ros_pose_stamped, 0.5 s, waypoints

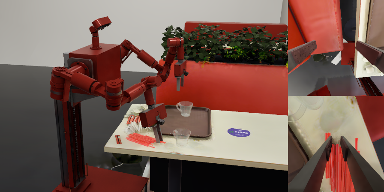R 452 -211 23, 28 -9 -96, -30 -95 0, 18. L 400 408 107, 3 -2 -100, 0 -100 2, 94. Camera 902 -1677 818, -32 88 -34, 94 34 0
right_pose: {position: {x: 0.4516, y: -0.2114, z: 0.0232}, orientation: {x: 0.978, y: -0.148, z: 0.148, w: 0.024}}
right_gripper: {position: 0.0184}
left_pose: {position: {x: 0.3999, y: 0.4084, z: 0.1074}, orientation: {x: 1.000, y: -0.002, z: 0.013, w: 0.011}}
left_gripper: {position: 0.0939}

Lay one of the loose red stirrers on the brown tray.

right_pose: {position: {x: 0.4423, y: -0.2073, z: 0.0235}, orientation: {x: 0.978, y: -0.146, z: 0.149, w: 0.021}}
right_gripper: {position: 0.0167}
left_pose: {position: {x: 0.3980, y: 0.4075, z: 0.1054}, orientation: {x: 1.000, y: -0.002, z: 0.012, w: 0.011}}
